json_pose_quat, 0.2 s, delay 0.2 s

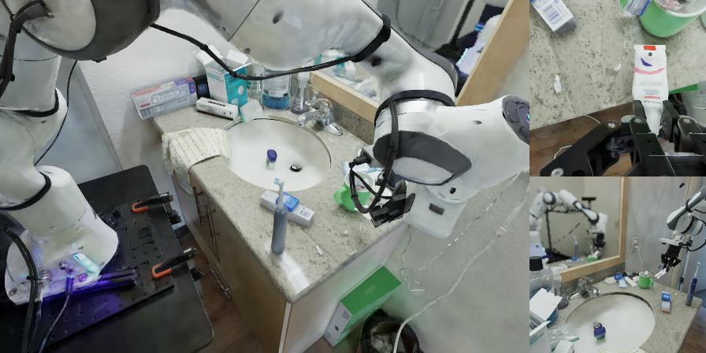R 588 -314 109, 8 32 -94, 98 -19 2, 22. Camera 170 -516 606, 37 61 -70, 87 -50 2
{"arm": {"position": [0.588, -0.314, 0.109], "rotation": [0.100, -0.760, -0.628, -0.133], "gripper": 0.022}}

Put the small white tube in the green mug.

{"arm": {"position": [0.652, -0.313, 0.160], "rotation": [-0.021, -0.740, -0.672, 0.022], "gripper": 0.000}}
